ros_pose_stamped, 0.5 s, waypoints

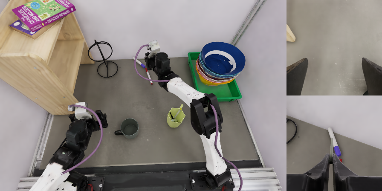R 628 -26 172, 90 40 -18, 41 -91 0, 4. L 293 239 144, 92 -2 -39, 5 -99 16, 86. Camera 12 7 834, 49 -1 -87, -3 -100 -1
right_pose: {position: {x: 0.6280, y: -0.0258, z: 0.1717}, orientation: {x: -0.751, y: -0.159, z: -0.626, w: 0.134}}
right_gripper: {position: 0.0043}
left_pose: {position: {x: 0.2931, y: 0.2387, z: 0.1441}, orientation: {x: 0.832, y: 0.064, z: 0.548, w: 0.054}}
left_gripper: {position: 0.0860}

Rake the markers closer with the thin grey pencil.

right_pose: {position: {x: 0.6534, y: -0.0217, z: 0.1678}, orientation: {x: -0.754, y: -0.156, z: -0.625, w: 0.131}}
right_gripper: {position: 0.0000}
left_pose: {position: {x: 0.2933, y: 0.2388, z: 0.1444}, orientation: {x: 0.832, y: 0.064, z: 0.548, w: 0.054}}
